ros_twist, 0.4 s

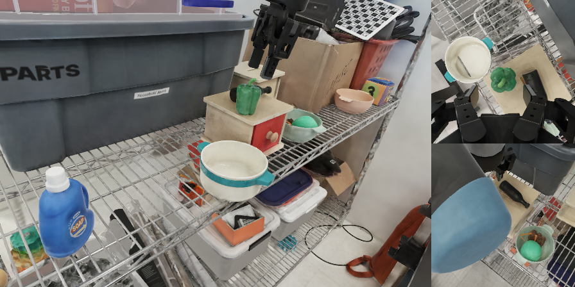R 698 -52 208, 9 18 -98, 88 -47 -1, 62. Camera 360 371 346, 62 -60 -51, -65 -75 9

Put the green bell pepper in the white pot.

twist: {linear: {x: 0.018, y: 0.014, z: -0.023}, angular: {x: 0.00, y: 0.00, z: -0.03}}
gripper: {position: 0.062}
